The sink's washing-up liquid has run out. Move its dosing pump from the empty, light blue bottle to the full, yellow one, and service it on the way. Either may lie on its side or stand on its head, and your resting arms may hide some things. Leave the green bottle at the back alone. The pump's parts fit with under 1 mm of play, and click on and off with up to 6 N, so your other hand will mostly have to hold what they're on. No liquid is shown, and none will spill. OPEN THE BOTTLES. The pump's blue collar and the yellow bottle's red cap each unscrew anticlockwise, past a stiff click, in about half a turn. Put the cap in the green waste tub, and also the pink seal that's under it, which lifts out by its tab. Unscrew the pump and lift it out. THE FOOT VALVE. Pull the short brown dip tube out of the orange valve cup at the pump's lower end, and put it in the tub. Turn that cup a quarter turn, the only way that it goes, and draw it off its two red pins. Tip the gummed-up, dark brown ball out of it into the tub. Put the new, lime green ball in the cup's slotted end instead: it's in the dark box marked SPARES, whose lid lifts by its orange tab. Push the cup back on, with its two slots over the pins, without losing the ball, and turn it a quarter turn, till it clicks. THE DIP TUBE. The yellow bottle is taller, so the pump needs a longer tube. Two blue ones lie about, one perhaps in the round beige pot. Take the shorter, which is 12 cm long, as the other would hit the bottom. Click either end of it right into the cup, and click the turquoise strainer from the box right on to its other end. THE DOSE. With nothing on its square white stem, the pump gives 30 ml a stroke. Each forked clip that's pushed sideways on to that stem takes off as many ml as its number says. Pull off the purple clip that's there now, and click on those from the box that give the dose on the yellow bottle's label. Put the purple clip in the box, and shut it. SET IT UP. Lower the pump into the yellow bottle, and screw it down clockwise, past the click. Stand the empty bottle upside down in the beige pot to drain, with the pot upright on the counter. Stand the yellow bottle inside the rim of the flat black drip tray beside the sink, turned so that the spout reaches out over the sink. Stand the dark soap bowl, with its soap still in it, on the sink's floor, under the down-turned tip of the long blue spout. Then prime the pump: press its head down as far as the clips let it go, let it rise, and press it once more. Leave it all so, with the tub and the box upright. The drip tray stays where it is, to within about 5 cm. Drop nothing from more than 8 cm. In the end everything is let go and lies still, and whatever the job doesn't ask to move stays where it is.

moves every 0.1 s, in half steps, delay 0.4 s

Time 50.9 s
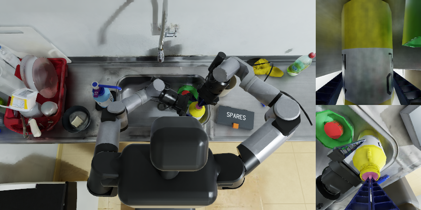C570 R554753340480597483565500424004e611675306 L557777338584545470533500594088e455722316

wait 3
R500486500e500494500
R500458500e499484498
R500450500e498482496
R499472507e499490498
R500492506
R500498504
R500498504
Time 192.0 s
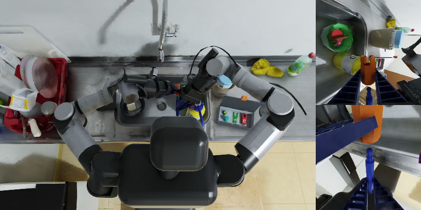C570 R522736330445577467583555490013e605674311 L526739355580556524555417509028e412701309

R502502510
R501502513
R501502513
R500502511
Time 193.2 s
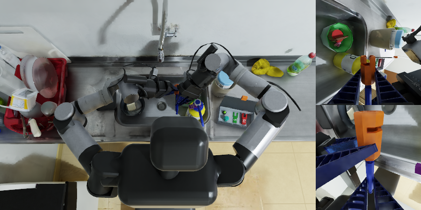C570 R522736335445577467583555490013e602675314 L526739355579556524556417509028e412701309

R500502506
R500502506
R502502506
R502502506
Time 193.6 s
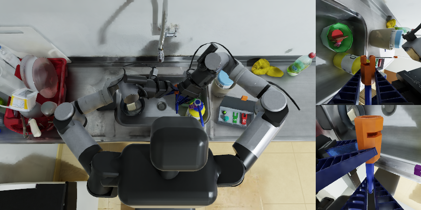C570 R522736336445577467583555490013e601675314 L526739355580556524556417509028e412701309

R500502506
R501502508
R501502508
R502502510
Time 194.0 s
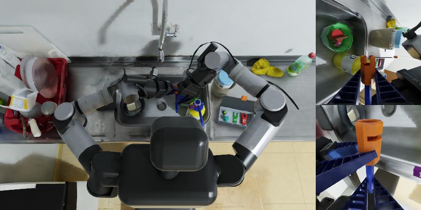C570 R522736337445577467583555490013e600675315 L526739355579556524556417509028e412701309

R501502508
R501502508
R501502508
R501502508
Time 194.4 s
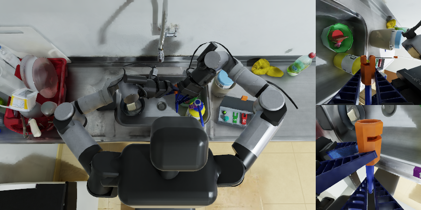C570 R522736337445577466583555490013e600675315 L526739355579556524556417509028e412701309

R501502508
R501502508
R501502508
R501502508
R503502507
R503502507
R501502508
R501502508
R503502507
R503502507502502499522
R501502508502502499522
R502500504502500499516
L495502504
L497502503
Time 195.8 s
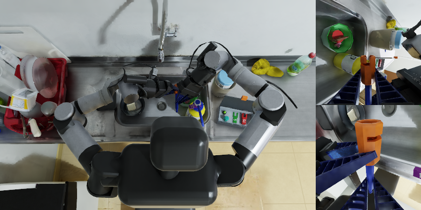C570 R522737338445577467583555490017e600676315 L526739355580556524555417509028e412701309

L497502503
hold
hold
hold
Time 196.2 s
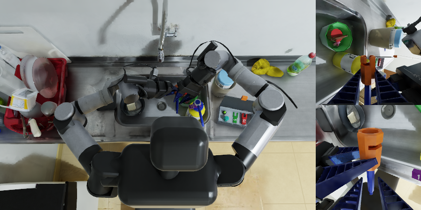C570 R522737338445577468583555490033e599675315 L526739355580556523555417509028e412701309

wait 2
R509486507e502496499
R529460518e503486497
R532450524e502482495
R515472515e501490497
R502492504
hold
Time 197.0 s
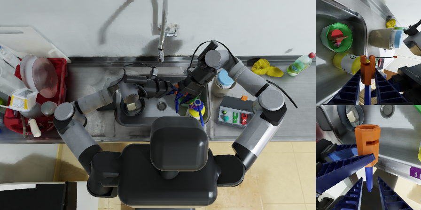C570 R526733339446577467584554491033e600675315 L526739355580556524555417509028e412701309

hold
hold
R500498500498502501500e502502499
R504500498496506500500e509504496
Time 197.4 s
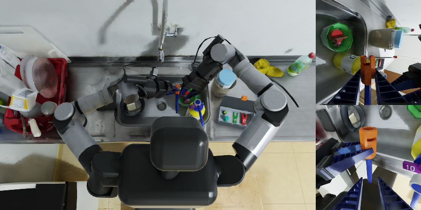C570 R528730341446578468583555491033e600673314 L526739355580556524555417509028e412701309

R510502498494514496500e516506491
R516502496491520493500e524508485
R521500493491524493500e529510481
R527502493488528492500e534512477
R530502494487532490500e537512474
R534502494486536486500e537512469
